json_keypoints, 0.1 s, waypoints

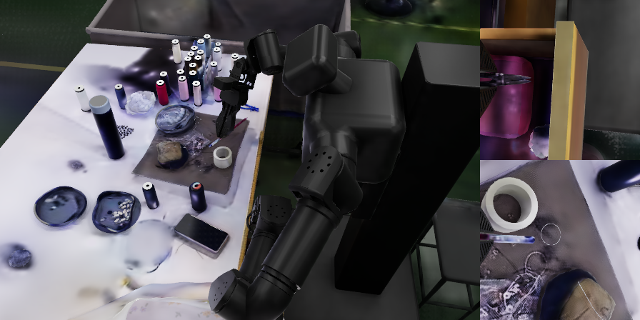R 332 -209 306, 23 46 -86, 85 -53 -5, 7. L 145 164 185, 16 -1 -99, -6 100 -2, 14. Camera 114 755 1325, 10 -64 -76, -99 -16 0
{"right": {"points": [304.1, -263.7, 409.2, 320.5, -202.0, 306.7, 343.2, -216.1, 305.4]}, "left": {"points": [125.9, 165.4, 303.8, 144.1, 181.3, 185.1, 146.1, 147.1, 185.7]}}

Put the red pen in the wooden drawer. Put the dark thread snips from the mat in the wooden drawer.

{"right": {"points": [304.4, -264.4, 409.8, 323.8, -204.2, 307.3, 340.7, -214.7, 306.3]}, "left": {"points": [129.1, 166.1, 277.2, 149.3, 191.1, 158.9, 153.4, 141.2, 159.7]}}
